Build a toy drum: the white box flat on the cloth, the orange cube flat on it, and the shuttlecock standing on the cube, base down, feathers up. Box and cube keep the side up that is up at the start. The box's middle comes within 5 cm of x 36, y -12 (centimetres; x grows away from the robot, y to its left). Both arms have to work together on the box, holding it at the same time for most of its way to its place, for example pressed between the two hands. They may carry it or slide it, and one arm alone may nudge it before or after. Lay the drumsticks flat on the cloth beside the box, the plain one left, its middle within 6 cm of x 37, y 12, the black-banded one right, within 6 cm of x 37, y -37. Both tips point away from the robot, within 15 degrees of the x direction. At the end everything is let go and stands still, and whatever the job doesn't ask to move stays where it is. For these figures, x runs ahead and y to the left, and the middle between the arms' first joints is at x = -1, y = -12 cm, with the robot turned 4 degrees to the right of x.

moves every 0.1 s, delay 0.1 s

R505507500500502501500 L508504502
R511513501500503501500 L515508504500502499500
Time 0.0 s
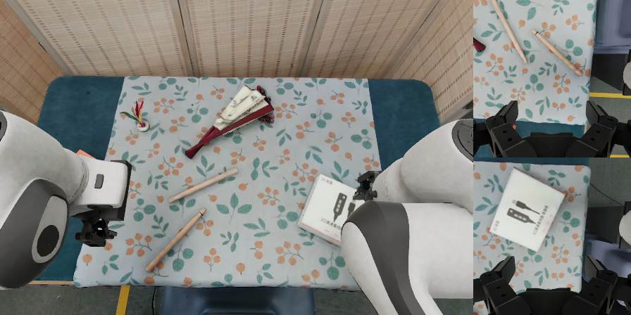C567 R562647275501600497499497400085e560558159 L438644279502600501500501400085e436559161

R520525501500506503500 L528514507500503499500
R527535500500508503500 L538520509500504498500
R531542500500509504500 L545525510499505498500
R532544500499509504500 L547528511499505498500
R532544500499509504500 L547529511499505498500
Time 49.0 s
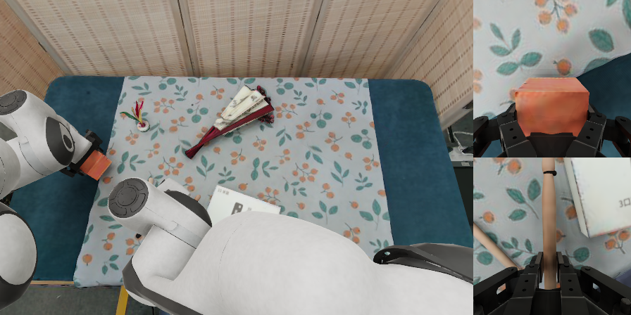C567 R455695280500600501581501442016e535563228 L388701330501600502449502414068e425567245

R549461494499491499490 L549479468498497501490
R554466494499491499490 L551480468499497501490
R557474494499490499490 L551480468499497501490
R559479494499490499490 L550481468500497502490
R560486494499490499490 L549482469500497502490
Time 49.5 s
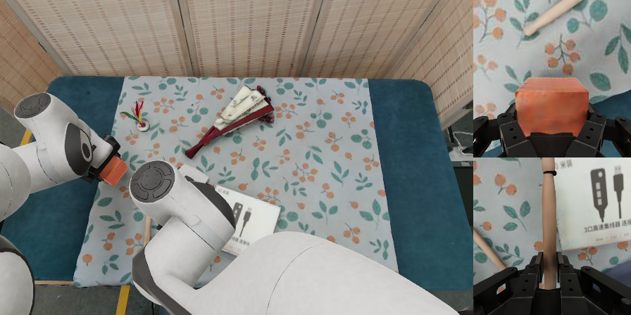C567 R469683282499600500587501451016e543556217 L404698324502600500451501413068e430561237

R561490494499491499490 L548483469500497502490
R561495495499491499490 L548484469500496502490
R560497496499491499490 L547485469501496502490
R558500497500491500490 L547486469501496502490
R557502497500491500490 L547486469501497501490
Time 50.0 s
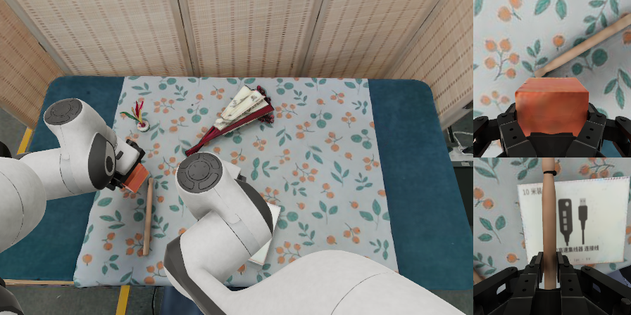C567 R488682284501600499592499461016e549553209 L422695318501600499453500411068e434557229

R555505498501491501490 L547486469501497501490
R554507498501491501490 L546487469501497502490
R553508498501491501490 L545487469501497502490
R553509498500491501490 L545487469501497502490
R553510498500491502490 L545488470501496502490
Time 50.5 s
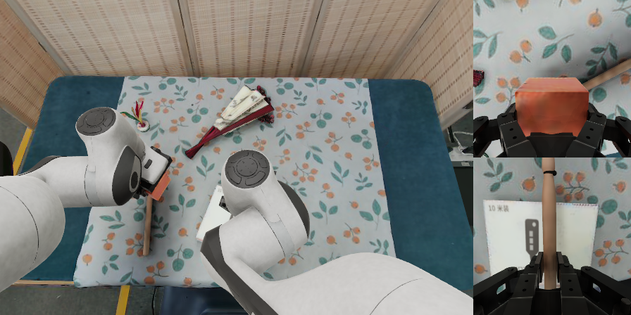C567 R508686287502600499596498472016e552552206 L442692310502600499456500410068e438554222

R552510499501491502490 L544488470501496502490
R552511499501491502490 L543489470501497502490
R551511498501491501490 L543489470501497502490
R550511498501491501490 L542489470501497502490
R550512499501491501490 L542490470500496502490
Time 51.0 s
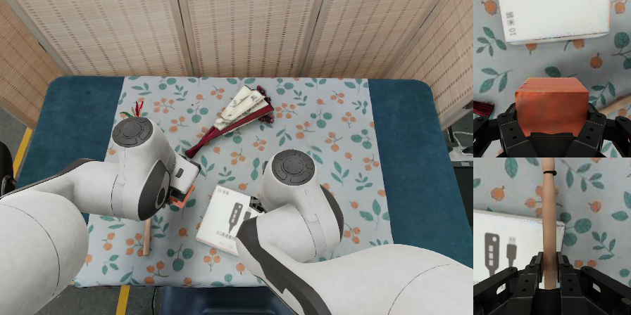C567 R524691289501600499598499481016e555552207 L458690305502600500458500409068e440553217

R550513500501490501490 L541490470500496502490
R550515500500490500490 L541491470500496502490
R549518501500490500490 L541491470500496502490
R548520501500490500490 L540492470500496502490
R547522502500490500490 L540492470500496502490
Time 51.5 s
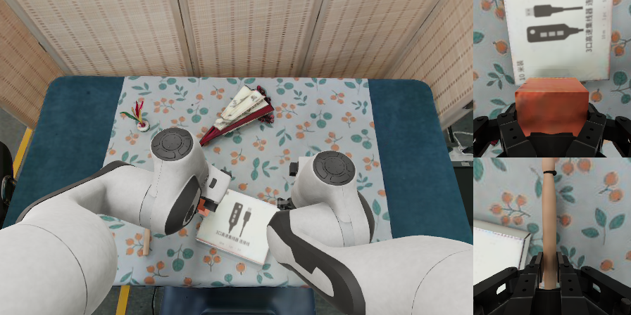C567 R543696291501600500600499493016e558552211 L478689298502600500460501408068e444552214

R547523501500490500490 L539493470500496502490
R543526501500491500490 L539494470499496502490
R538527501500491500490 L538495472499496502490
R526521499500493500490 L526495479499497502490
R515519499500495500490 L523498482499497502490
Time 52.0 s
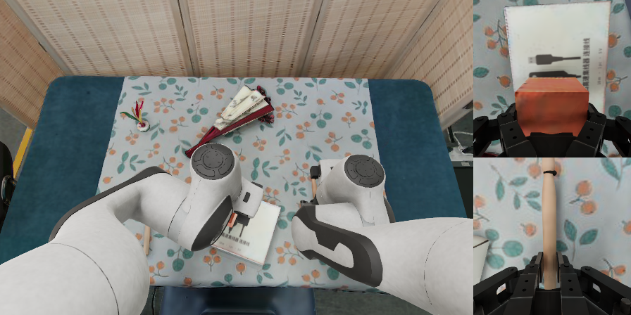C567 R557704293501600500600499501016e560554218 L493689291502600501461501408068e446552212

R508516499500497501490 L520500484499496502490
R505514500 L520502485499496502490
R504513500 L518507486499497502490
R504511501 L514510488499497502490
R504509501 L509511491499498502490
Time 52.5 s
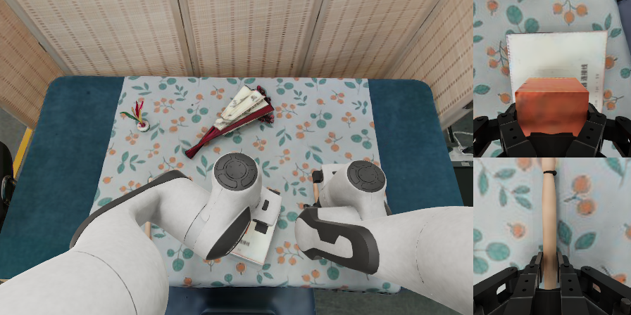C567 R559710292501600500600499504016e561556224 L501689287502600500463501407068e448553213

R504507501 L505509494
R504505501 L502509496
R504505500 L500509497
R504505500 L499509497
R504505500 L499509497
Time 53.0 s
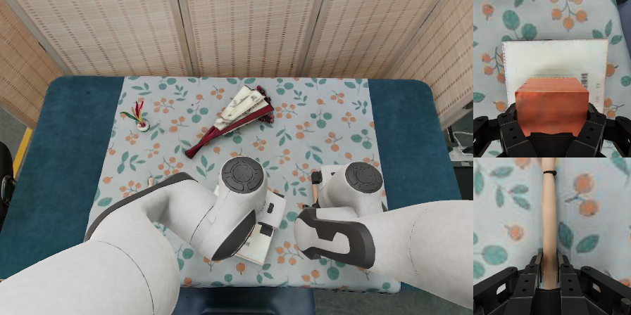C567 R559712292501600500600499504016e561557227 L503693285502600499464500407068e450554216

R504505500 L499509497
R504503500 L498506497501499502490
R504502500 L498504497
R504501500500499500523 L498501498502499502517
R504501500500499500523 L498500498502499502517
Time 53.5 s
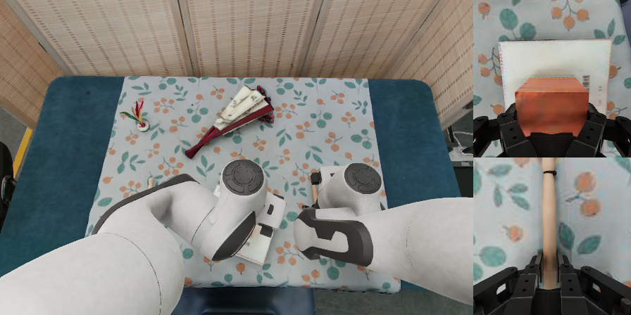C567 R559713292501600500600499504016e561558229 L504695285502600499464499407068e450554218

R504501500500499500523 L497500498502498502517
R503500500500499500514 L497500497501498502512
R502500500500499500505 L497500497
L497500497
L497500497
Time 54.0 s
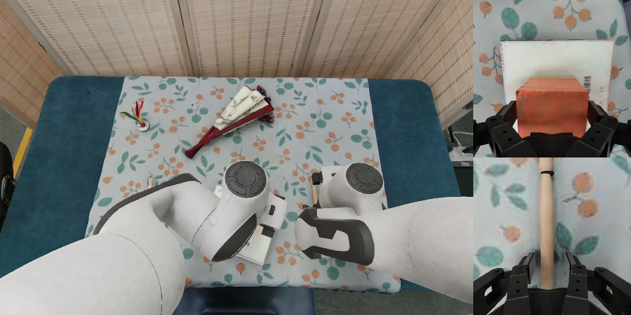C567 R560714292501600500600499505038e562558229 L504695285501600500465500406085e451554218

L496500498
L496499498
L497499499
L499498499
L500498500
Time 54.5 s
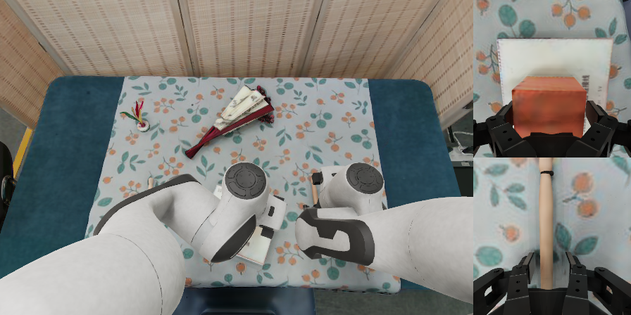C567 R560714292501600500600499505038e562558229 L503696285500600500466500406085e451554218

L500497500
L500497500
L499498500
hold
hold
hold
